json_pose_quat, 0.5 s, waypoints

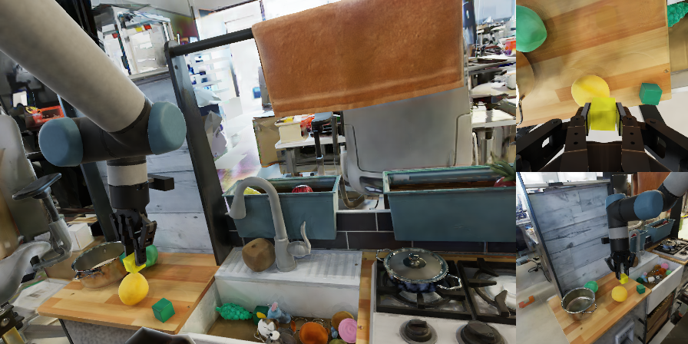R 598 224 114, -19 11 -98, -23 -97 -7, 28. Camera 179 -294 428, 86 41 -30, 37 -91 -19
{"arm": {"position": [0.598, 0.224, 0.114], "rotation": [0.045, -0.988, 0.110, 0.099], "gripper": 0.028}}

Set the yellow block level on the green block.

{"arm": {"position": [0.559, 0.149, 0.113], "rotation": [0.048, -0.984, 0.144, 0.098], "gripper": 0.000}}
